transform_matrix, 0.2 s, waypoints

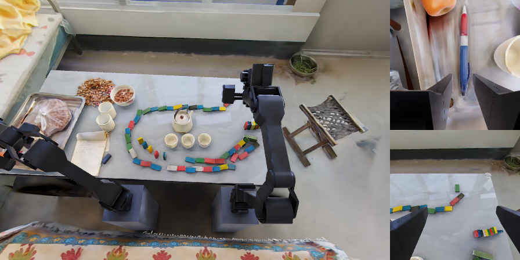R 349 -227 272, 76 0 -65, 0 -100 0, 86. L 177 643 64, 5 21 -98, 97 -23 0, 26. Camera -149 -39 845, 50 -1 -87, 2 -100 2
right matrix: 0.646 -0.002 0.763 0.349 -0.005 -1.000 0.001 -0.227 0.763 -0.004 -0.646 0.272; gripper: 0.086
left matrix: 0.220 0.974 0.051 0.177 0.951 -0.225 0.214 0.643 0.219 0.001 -0.976 0.064; gripper: 0.026

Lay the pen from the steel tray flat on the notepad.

right matrix: 0.645 -0.002 0.764 0.349 -0.003 -1.000 0.001 -0.227 0.764 -0.003 -0.645 0.272
left matrix: 0.220 0.974 0.051 0.177 0.950 -0.226 0.214 0.643 0.220 0.001 -0.976 0.064
